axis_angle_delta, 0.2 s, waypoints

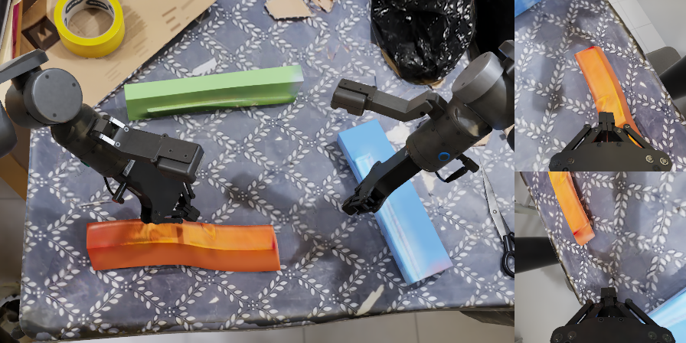R 374 -205 93, -28 49 -83, 76 -41 -50, 0. L 369 15 85, -35 -63 -69, -90 43 7, 0. Camera 160 -1 883, 32 -9 -94, -4 -100 8

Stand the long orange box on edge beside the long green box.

right position: -0.9 0.8 -0.6; rotation: -0.03 1.00 0.00 2.5
left position: -0.6 3.1 -0.2; rotation: 0.89 0.32 0.32 0.2
